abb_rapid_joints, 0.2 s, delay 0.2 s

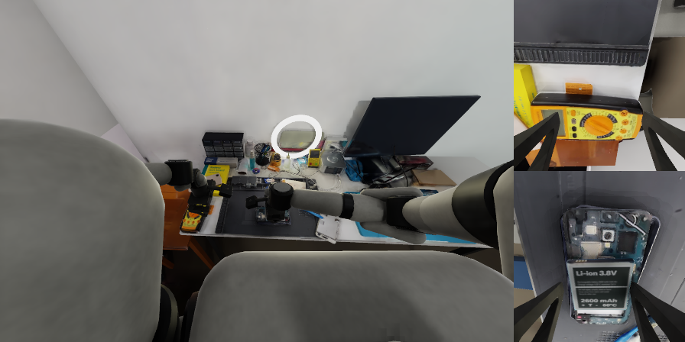R joints -32 24 -73 -110 -43 73 -74, 390 -5 34, -1 0 -100, 100 3 -1, 69. L joints -54 70 -77 -117 -4 36 -52, 393 256 100, 0 0 -100, -100 1 0, 82. Torso joints 686. Base. Camera 66 60 617, 70 0 -71, 0 -100 -1
T_ROB_R: MoveAbsJ [-31.7,24.1,-73.5,-109.9,-42.9,72.7,-74.2], vmax, fine, tool0;
T_ROB_R: g_MoveTo 68.6;
T_ROB_L: MoveAbsJ [-53.9,70.4,-77.1,-117.5,-4.1,36.4,-51.9], vmax, fine, tool0;
T_ROB_L: g_MoveTo 82.3;
Set_torso [686.2];
Set_base [0.0,0.0,0.0];

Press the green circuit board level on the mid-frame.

T_ROB_R: MoveAbsJ [-33.7,24.9,-73.7,-112.6,-42.9,74.0,-76.1], vmax, fine, tool0;
T_ROB_R: g_MoveTo 70.4;
T_ROB_L: g_MoveTo 84.0;
